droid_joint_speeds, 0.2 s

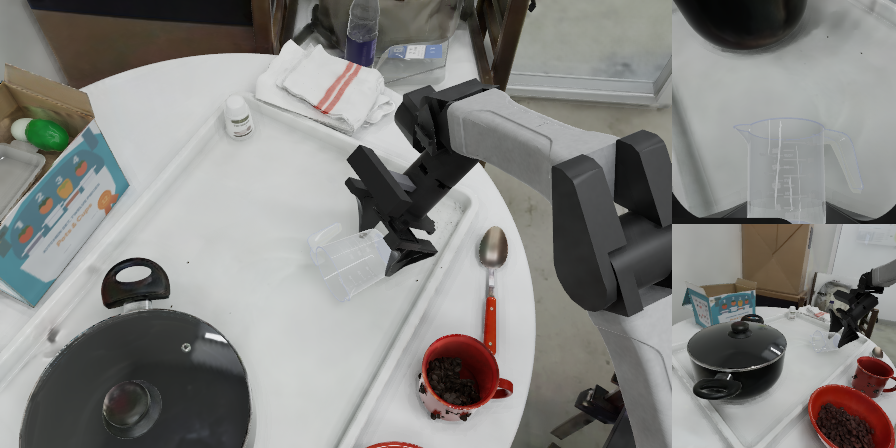R joints -34 142 113 -67 -46 -96, 428 -174 45, 34 64 -69, 87 -49 -3, 65. Camera 268 206 776, 27 -45 -85, -85 -52 0

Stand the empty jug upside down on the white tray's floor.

[0.22, -0.10, 0.30, -0.26, 0.90, 0.11, 0.40]
